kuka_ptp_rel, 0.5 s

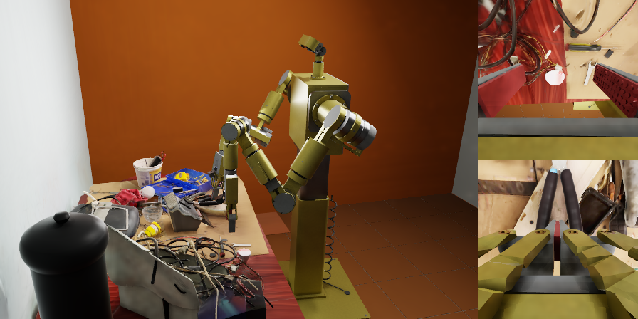R joints -57 110 -158 81 14 -99 -123, 448 0 58, 22 14 -97, 30 -95 -7, 0. L joints -122 -83 108 -116 -24 143 -33, 413 434 145, 1 0 -100, 2 -100 0, 83. Camera 526 1773 884, -10 -93 -34, -99 11 0

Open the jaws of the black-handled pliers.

R: PTP_REL {A1 -0.40, A2 -0.20, A3 0.18, A4 -0.18, A5 0.06, A6 0.54, A7 -0.07}
